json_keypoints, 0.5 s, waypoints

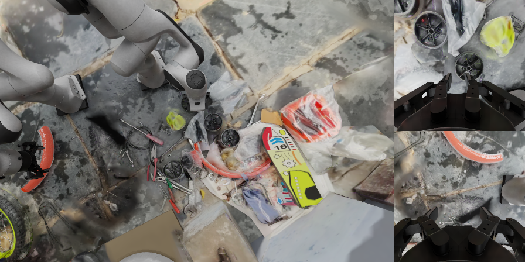R 329 -248 317, 0 0 -100, -100 -1 0, 85. L 229 443 148, -3 1 -100, -21 -98 -1, 29. Camera 467 375 1170, -8 2 -100, 29 96 0
{"right": {"points": [329.6, -248.7, 437.4, 381.8, -247.6, 317.3, 276.9, -248.6, 317.5]}, "left": {"points": [231.8, 441.6, 268.2, 223.7, 419.0, 148.1, 233.8, 467.3, 148.4]}}

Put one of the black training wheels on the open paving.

{"left": {"points": [213.2, 464.3, 201.5, 207.3, 439.6, 81.6, 205.6, 489.4, 81.7]}}
